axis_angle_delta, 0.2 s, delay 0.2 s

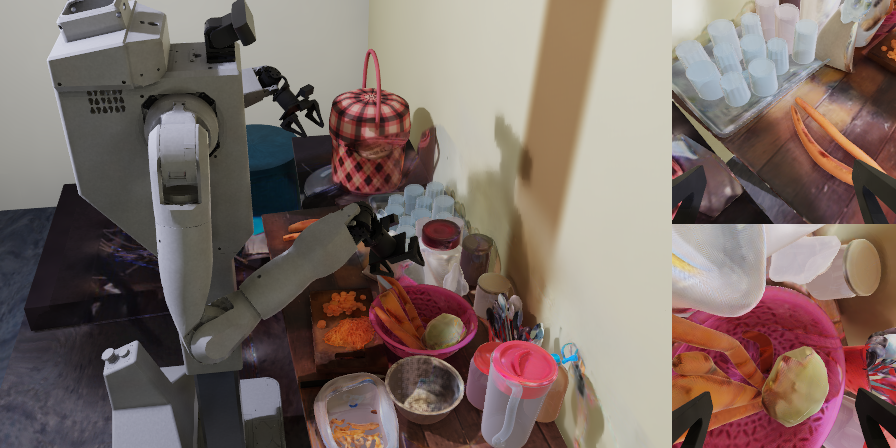R 510 -132 198, 60 7 -79, 76 -36 54, 89. L 345 488 287, 57 -58 -58, -71 -71 1, 89. Camera 130 -1532 1316, 12 82 -56, 99 -14 0

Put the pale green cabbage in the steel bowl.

right position: 1.7 -3.0 -3.3; rotation: 0.46 0.16 -0.87 12.2; gripper: 9.0
left position: 0.0 0.0 0.0; rotation: 0.58 0.77 -0.27 0.1
